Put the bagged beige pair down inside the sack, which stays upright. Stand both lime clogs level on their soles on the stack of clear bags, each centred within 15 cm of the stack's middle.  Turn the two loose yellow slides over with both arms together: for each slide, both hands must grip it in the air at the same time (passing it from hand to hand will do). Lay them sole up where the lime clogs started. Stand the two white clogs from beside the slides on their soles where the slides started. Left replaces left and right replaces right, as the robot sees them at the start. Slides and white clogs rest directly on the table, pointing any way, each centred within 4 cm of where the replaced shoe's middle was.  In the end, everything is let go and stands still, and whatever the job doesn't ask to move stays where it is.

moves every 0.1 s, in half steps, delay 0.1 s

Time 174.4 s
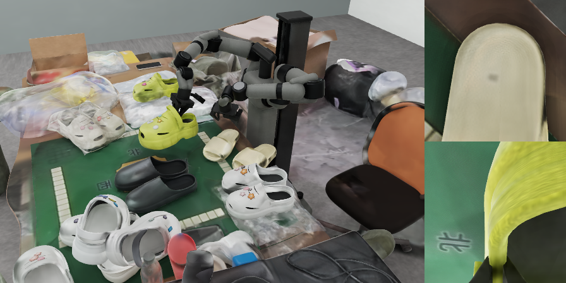C534 R460715609473595483556501417005e499660699 L517728625513594533591501460089e597665585

R499496502
hold
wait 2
R496496528501496498496
R491496559501492496496
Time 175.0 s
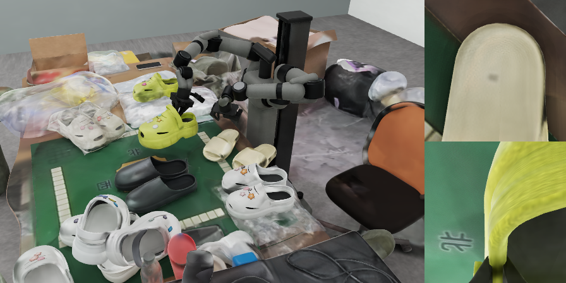C534 R460714611473595483557501418005e499660701 L517728625513594533591501460089e597665585

R483494577501492496496
R485500577503490497496
R487502576503490497496
R485504577503492497496
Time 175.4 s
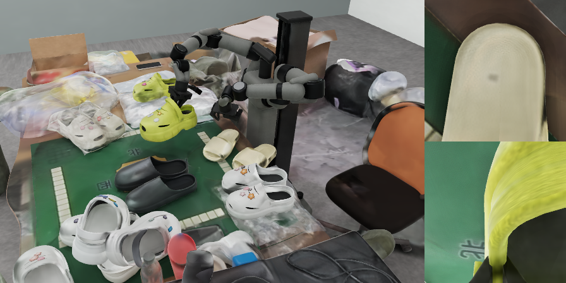C534 R458712626478596482562500422005e499659711 L517728625513594533591501460089e597665585

R485502577503492499496
R487502576503492499496e495514556
R492502546e493514536
R489508549
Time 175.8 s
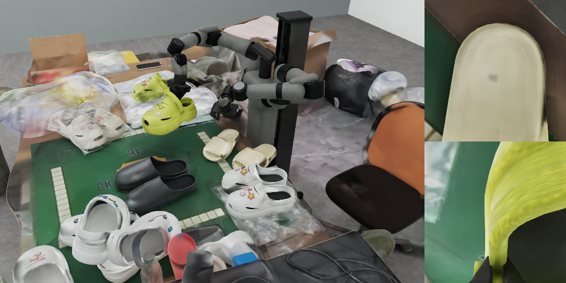C534 R456712639480596481566499425005e500660720 L517728625513594533591501460089e597665585

R488510562503498499496
R487508578
R486504550
R490508552501504498496
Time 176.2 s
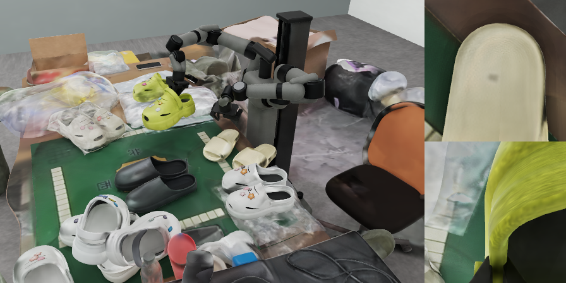C534 R453713652480597483565500424005e501662728 L517728625513594533591501460089e597665585

R497510556
R490512575503504499496
R488508551502506501496
R491512548500508500496
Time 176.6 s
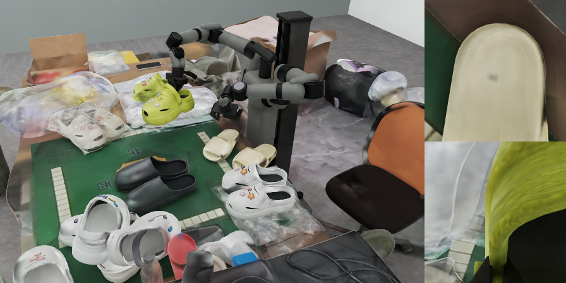C534 R452713663481597484563500423005e504662735 L517728625513594533591501460089e597665585

R497516556500508500496
R488516574499514502496
R487512553499510502496
R490514550499512502496
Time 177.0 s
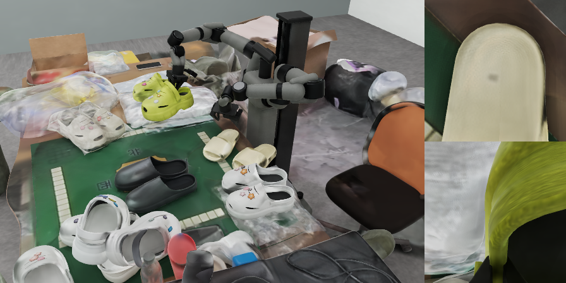C534 R451715674479597485559500419005e508663743 L517728625513594533591501460089e597665585

R494516553497514501496
R489518572497520501496
R487514553499516502496
R489518547499514502496
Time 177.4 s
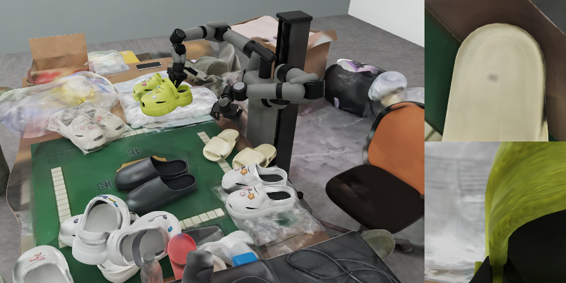C534 R449717685477596486551500414005e513665749 L517728625513594533591501460089e597665585

R492522550499514502496e520516533
R490520556499516502496
R487526548499514502496
R492536533499510502496
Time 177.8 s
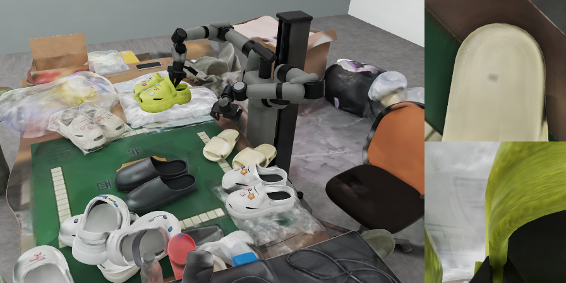C534 R448721694475596488544500410005e517667754 L517728625513594533591501460089e597665585

R496538516
R497538509
R497526501500502500536
R500514500500500500536
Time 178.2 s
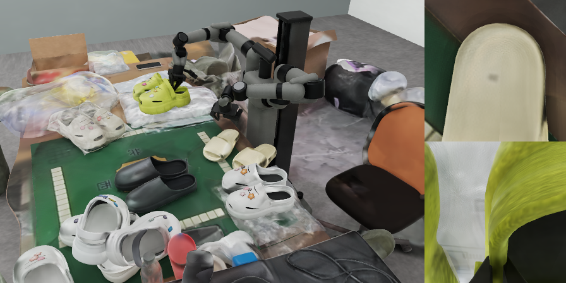C534 R448725696473596487542499409012e518668756 L517728625513594533591501460089e597665585

R500510500500500500528
R500510500503500499508
R498510499
R501508498
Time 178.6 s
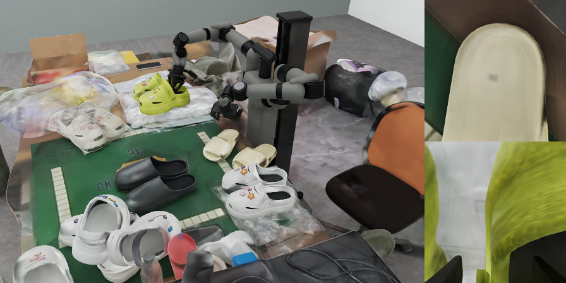C534 R448726696473596487542499409040e520667757 L517728625513594533591501460089e597665585

R501506496
R506476500498500506500
R512446507495500509500
R525412518493504514540
R531394526493506519540
R542424543497516514537
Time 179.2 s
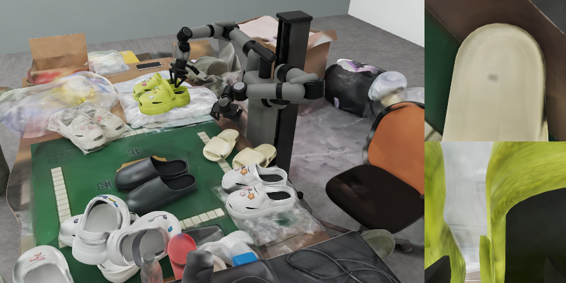C534 R451713698466592484540499408072e527666759 L517728625513594533591501460089e597665585

R543462558500526506518
R535488551501524503508
R530492551501526503500
R537494556501532503500
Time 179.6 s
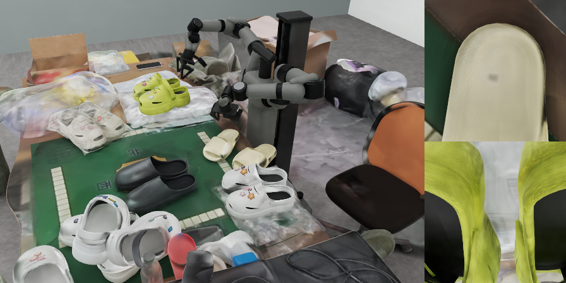C534 R458708708460591491525501403090e541665763 L517728625513594533591501460089e597665585

R530494547499526502500
R530494547499524502500
R537498556501530503500
R532498548501524503500
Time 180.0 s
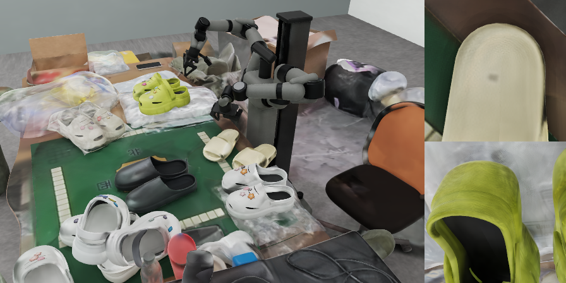C534 R465708718459591500506503400090e552668765 L517728625513594533591501460089e597665585

R529494549499526502500
R538498552499530502500
R532498546499524502500
R532494548499526502500
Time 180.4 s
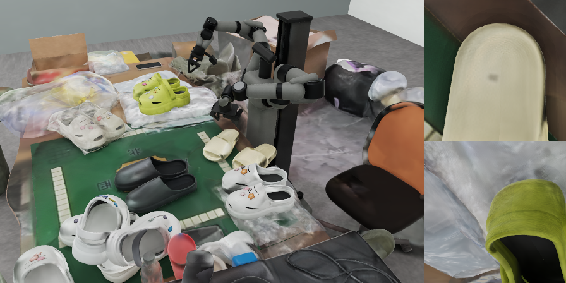C534 R470707729457590508488503401090e563671766 L517728625513594533591501460089e597665585

R538498554500530500500
R532498546499524502500e552510491
R532498548499526502500e553506488
R537502556500532500500
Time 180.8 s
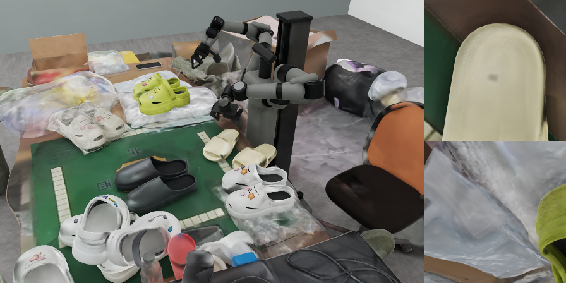C534 R476705737458589516471503404090e573674765 L517728625513594533591501460089e597665585

R534506546501526498500
R532502546500524500500
R539500550499528502500
R532500546499526502500
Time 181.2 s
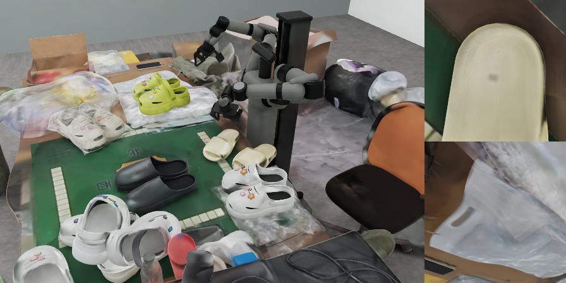C534 R483706748462589525453505412090e581676762 L517728625513594533591501460089e597665585

R532498546499526502500e544496471
R537500550500528500500e546488466
R534502548500526500500
R529506538500522500500
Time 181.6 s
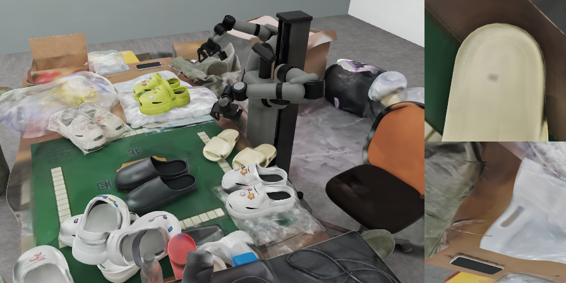C534 R489706758466589531438504422090e589676758 L517728625513594533591501460089e597665585

R524502532500518500500
R524500534500518500500e525484471
R521500531500516500500e522478468
R515502523502512501500
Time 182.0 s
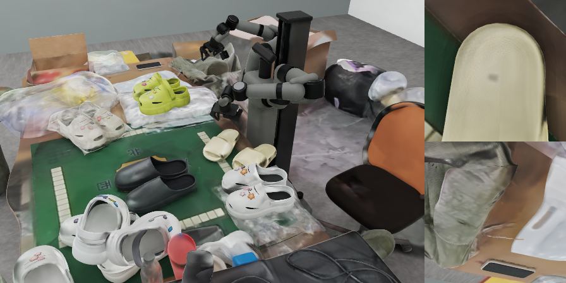C534 R493705764470589535430504429090e593676755 L517728625513594533591501460089e597665585

R513504517500510500500
R510502512500508500500
R510502512500508500500e509486482
R509502512500508500500e509484482
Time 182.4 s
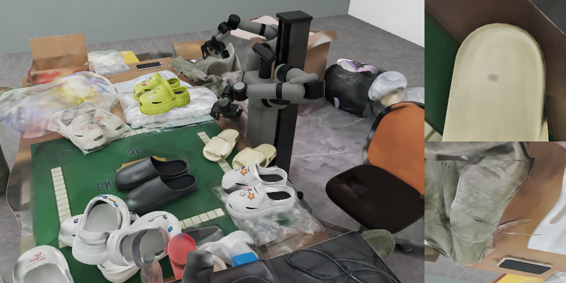C534 R495706766472589536426504433090e595674752 L517728625513594533591501460089e597665585

R510500514502506501500
R510500514502506501500
R505500508
R502500505
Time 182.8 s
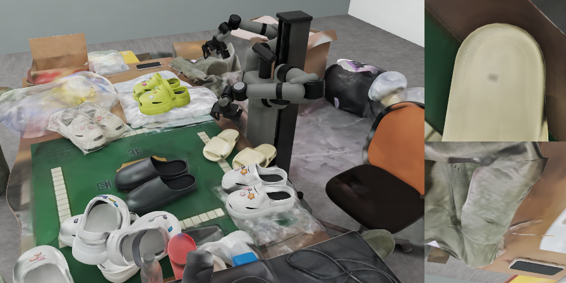C534 R496706768473588538424504436090e596673750 L517728625513594533591501460089e597665585

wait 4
R488494474491502501500
R472490447481504499500
R478494454485500499500
R478498454488498498500
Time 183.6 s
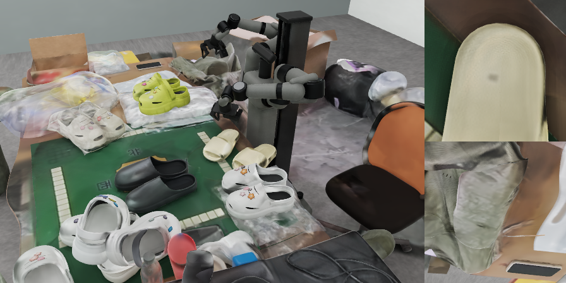C534 R493704763472590532422498437090e594671750 L517728625513594533591501460089e597665585

R472492441481500499500e477472500
R465490428477500500500e469466504
R477498451486498497500
R477496451485498499500
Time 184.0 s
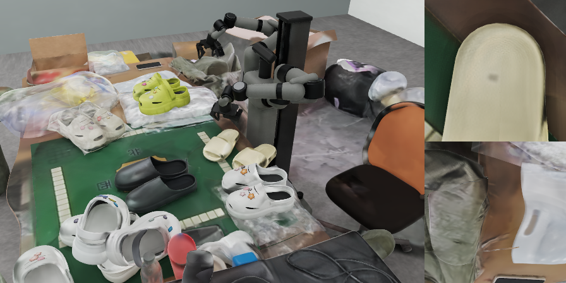C534 R488703753473594522421492439090e589666751 L517728625513594533591501460089e597665585

R469492438481500499500
R465490426477500498500
R478498449485498499500e476480502
R477496451485498499500e476480502
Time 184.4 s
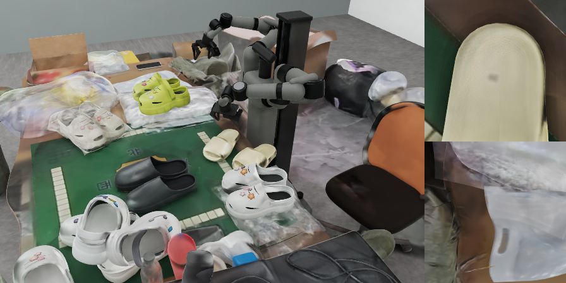C534 R482700742472595511421484441090e584664754 L517728625513594533591501460089e597665585

R474494442479500499500
R466490428477502500500
R477494451485500499500
R479496448485498499500
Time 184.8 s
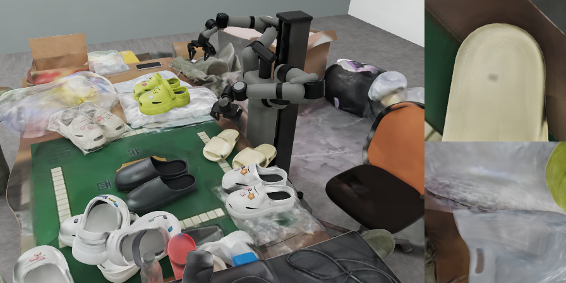C534 R477698733472596501420477445090e579661755 L517728625513594533591501460089e597665585

R472492437479500499500
R466490424477498500500
R480496450485498499500
R479494452485498499500
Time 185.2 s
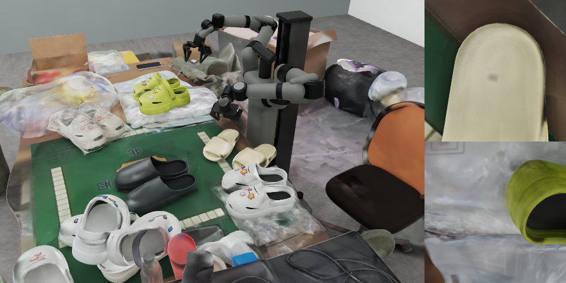C534 R472697722472595490419470449090e572660758 L517728625513594533591501460089e597665585

R471488438479500499500
R466488424477500500500
R480496450485500499500
R479494452485498499500
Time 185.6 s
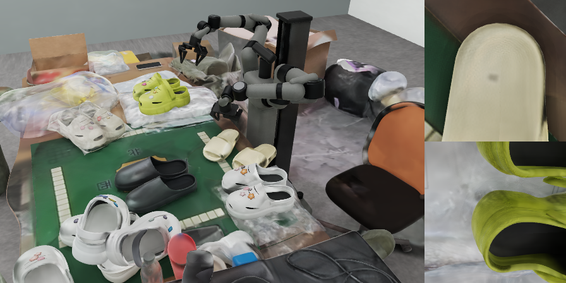C534 R467695711471593479419464453090e563660761 L517728625513594533591501460089e597665585

R471490438479500499500e446510519
R465488426475500499500e433512520
R481492448483498500500
R482490449485498501500
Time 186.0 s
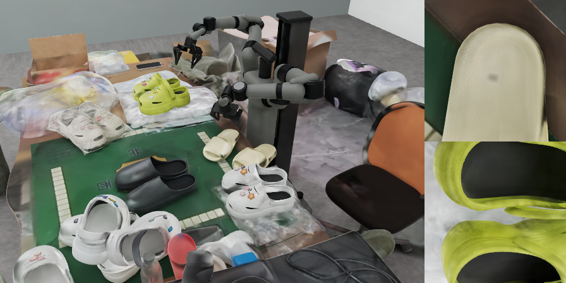C534 R461694701471590468419459458090e554661763 L517728625513594533591501460089e597665585

R472488441480502501500
R466488424478500501500
R480496450485498499500
R480498450487500500500
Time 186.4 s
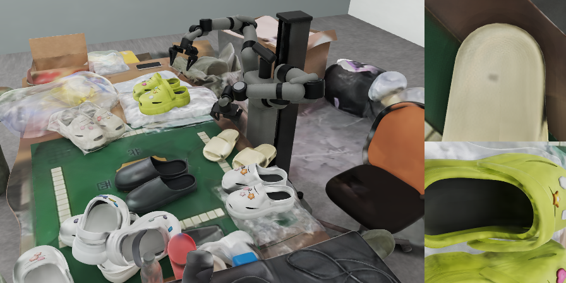C534 R456692690469586459419454464090e545662764 L517728625513594533591501460089e597665585

R470496442484504503500
R465498426482502504500
R482504451487500500500
R479504452490502503500
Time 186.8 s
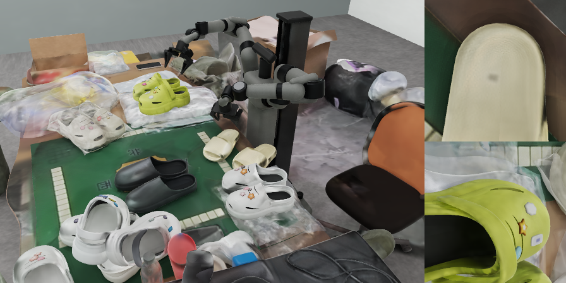C534 R450691680466581452419448471090e534665763 L517728625513594533591501460089e597665585

R467504443491506507500
R463510427488506509500
R477510451492502504500
R478512454497504508500e459506479
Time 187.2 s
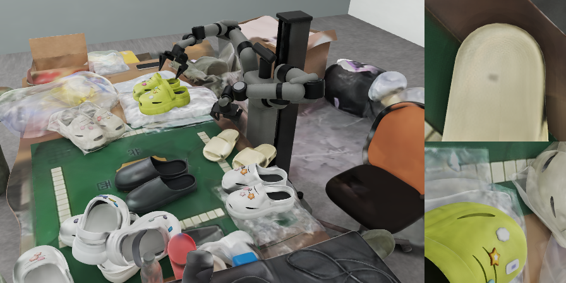C534 R444693670460576449420444479090e523668761 L517728625513594533591501460089e597665585

R465514449500510513500e447508470
R464510429498508516500
R479502448496502511500
R478516456501506509500
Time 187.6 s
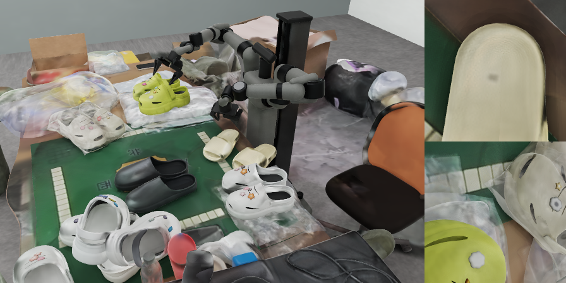C534 R437694661450571451425436484090e512670755 L517728625513594533591501460089e597665585

R462528458504514512500
R463536438505512517500
R466538435506512517500
R462538441508514518500
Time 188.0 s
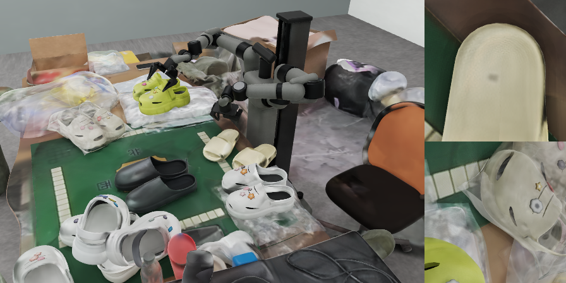C534 R428700654436566461431428491090e501675747 L517728625513594533591501460089e597665585

R469532446507512515500
R469532446507512515500
R465532445508516518500
R469534444507514515500
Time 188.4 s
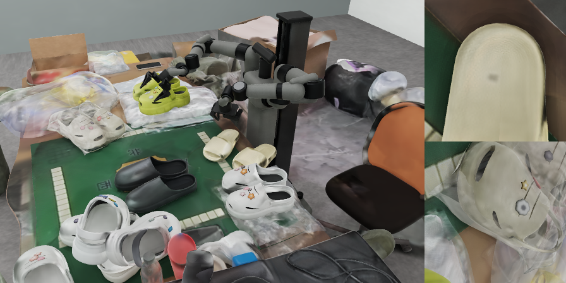C534 R420707647424560474439421494090e491680733 L517728625513594533591501460089e597665585

R476528444505510515500
R475524457505510515500
R479528463507508511500e485512441
R486524467505506508500e491508450
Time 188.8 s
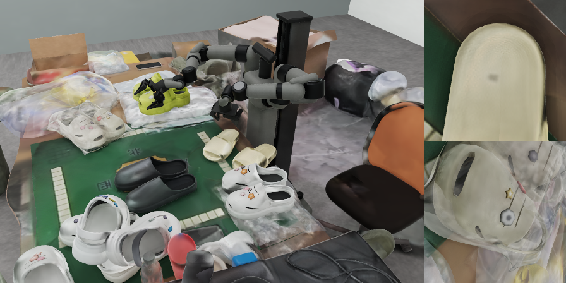C534 R414712639416552483448415495090e485684721 L517728625513594533591501460089e597665585

R490514475502506505500
R494508476501504504500
R494510481503502503500
R493510485503502503500
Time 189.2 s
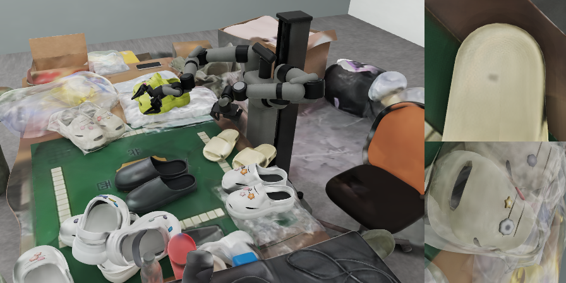C534 R412714635414549487451413495090e484685714 L517728625513594533591501460089e597665585

R494510487503502503500
R495506485501502504500
R496510488501504503500
R496512488e500498477
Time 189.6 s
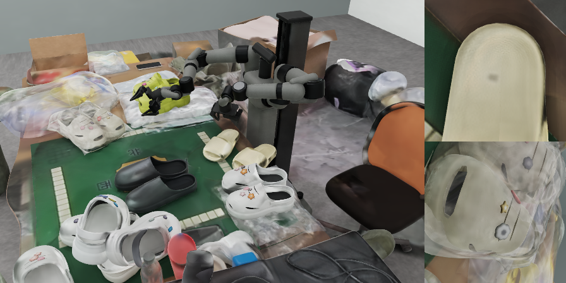C534 R410715634413547490453412496090e483686710 L517728625513594533591501460089e597665585

R500506489501500503500e504492484
R503504492
R504498489
R503502491
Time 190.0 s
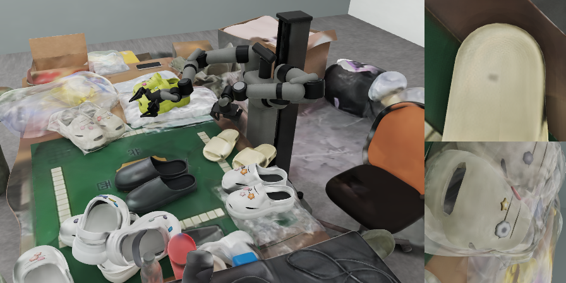C534 R409715634411546492455411496090e483686709 L517728625513594533591501460089e597665585

R503504491
R503504491
R503502492
R501502496
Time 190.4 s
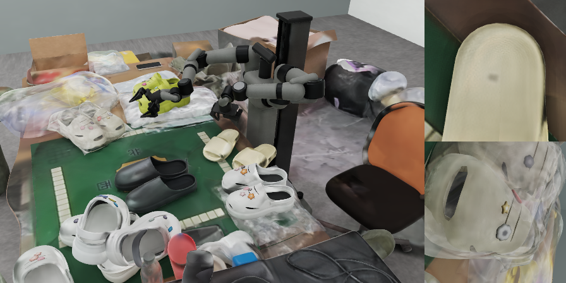C534 R410716633412546491454411495090e483686708 L517728625513594533591501460089e597665585

hold
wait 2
R482522502500508500500
R463542503501514498500
R456560505501518498500
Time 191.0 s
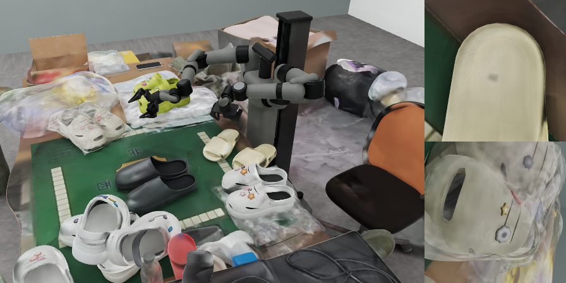C534 R406719633412547495453412497090e483689705 L517728625513594533591501460089e597665585

R453558506500520500500
R470542502500514500500
R468538499500512500500
R458546504500516500500
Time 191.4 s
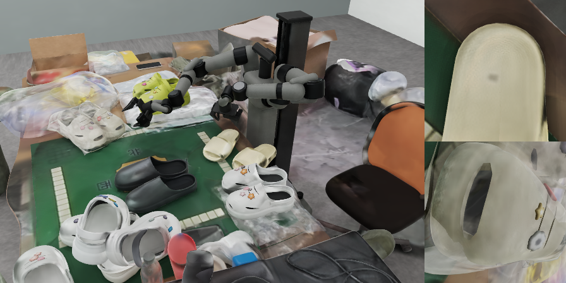C534 R398730635412547505453412502090e482696697 L517728625513594533591501460089e597665585

R468532499499512502500
R484536498500506500500
R484530498499504502500e505510474
R482532498e504510476
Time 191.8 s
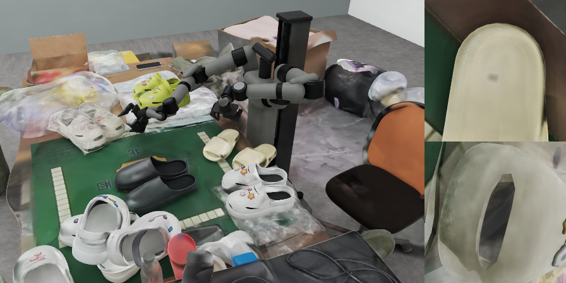C534 R392736635412546510454411505090e482700691 L517728625513594533591501460089e597665585

R486536503
R481520499501500504500
R471510502502500507500
R466500507502500511500
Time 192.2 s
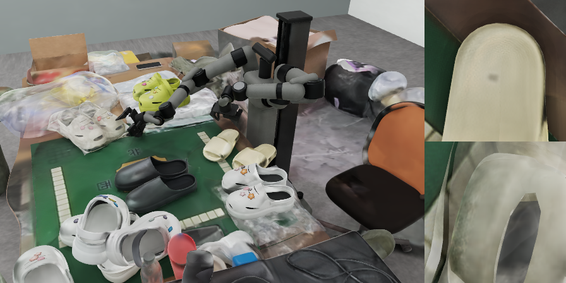C534 R388741635411544511456410505090e483702687 L517728625513594533591501460089e597665585

R468502505502500513500
R473502503501500515500
R476500502502500518500
R476500502503500516500
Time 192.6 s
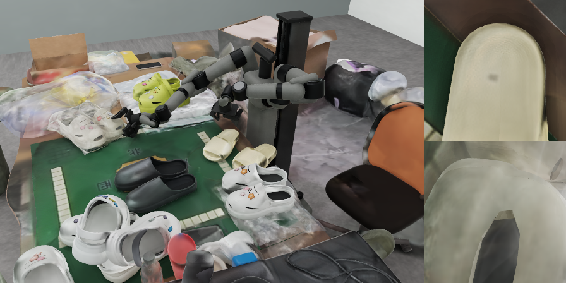C534 R382740636407534512466406504090e484705683 L517728625513594533591501460089e597665585

R474504501502500511500
R476500502501500509500
R478498501501500509500
R492488499503500516500
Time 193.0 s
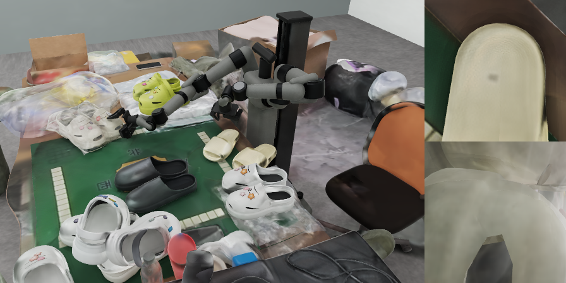C534 R377740637405528512473404504090e485707680 L517728625513594533591501460089e597665585

R505480498504500523500e494532517
R509480499503500522500e490540526
R506482506503502520500
R501490515502504511460
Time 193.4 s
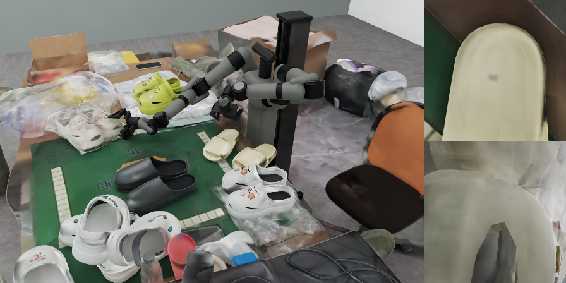C534 R379737634402514510486401502090e485711680 L517728625513594533591501460089e597665585

R496494516502504505460
R495492513501502503460
R497488509501502503460
R497488509501502503460
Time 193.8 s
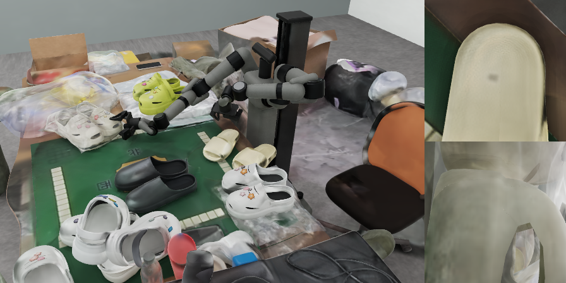C534 R379738636402514511487401502069e485712681 L517728625513594533591501460089e597665585

R497488508501502503460
R500462506502502505490
R504436506
R506404502500500506490e488478534
